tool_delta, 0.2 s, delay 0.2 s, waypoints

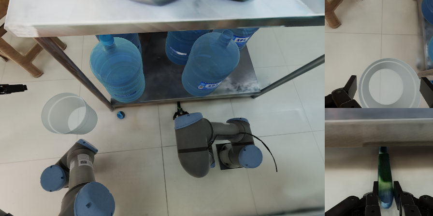R 186 1064 298, -9 53 84, 100 1 10, 23. L -568 567 241, -4 88 47, 99 -1 10, 87. Camera 1089, 5 96 28, 100 -5 0

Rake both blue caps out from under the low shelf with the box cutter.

R525498539501500499477
